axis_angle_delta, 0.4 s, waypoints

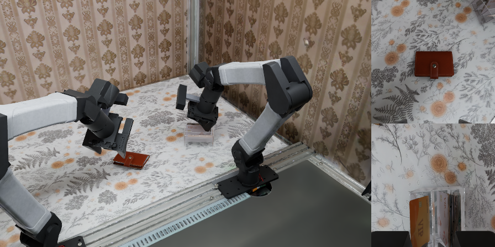R 225 -293 82, 37 13 -92, 82 -50 26, 14. L 178 66 131, 43 -40 -81, -68 -73 0, 74. Camera -630 252 762, 74 -39 -55, -47 -88 0

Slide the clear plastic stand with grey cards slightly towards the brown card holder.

right position: 0.6 0.0 -1.7; rotation: 0.65 -0.30 0.70 2.4
left position: 0.0 0.0 0.0; rotation: 0.08 0.90 -0.43 0.1; gripper: 7.4
